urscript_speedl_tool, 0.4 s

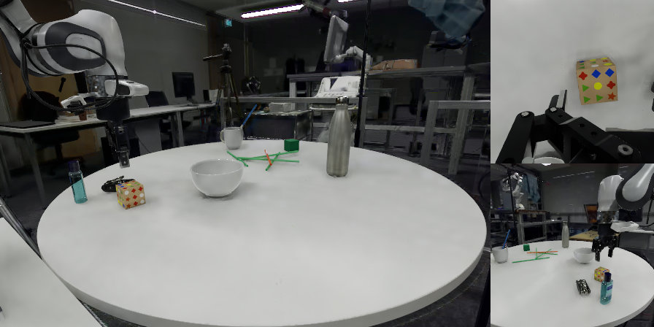R -323 188 667, 0 100 -1, -56 0 83, 87. Camera 300, -1 28 96, 100 3 0

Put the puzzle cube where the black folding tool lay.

speedl(in_tool([0.000, 0.001, -0.001, 0.00, -0.01, 0.01]), a=5)
rq_move(1)
